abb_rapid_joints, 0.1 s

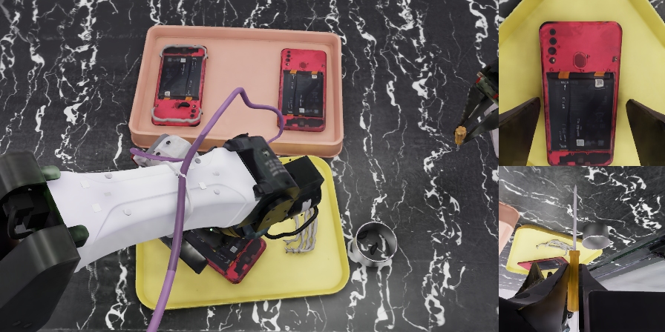R joints -8 112 105 -90 -8 48, 320 -296 156, -12 16 -98, -83 -56 1, 10. L joints -59 116 83 -71 -33 -117, 230 57 34, 35 47 -81, 81 -59 1, 90. Camera -6 -7 710, 44 0 -90, 1 -100 0
T_ROB_R: MoveAbsJ [-7.7,112.1,104.9,-90.5,-8.5,47.8], vmax, fine, tool0;
T_ROB_R: g_MoveTo 10.5;
T_ROB_L: MoveAbsJ [-58.6,116.4,82.7,-71.3,-32.7,-117.2], vmax, fine, tool0;
T_ROB_L: g_MoveTo 89.8;

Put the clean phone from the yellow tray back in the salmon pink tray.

T_ROB_R: g_MoveTo 0.0;
T_ROB_L: MoveAbsJ [-58.5,118.0,81.4,-68.8,-32.4,-117.0], vmax, fine, tool0;
T_ROB_L: g_MoveTo 90.2;
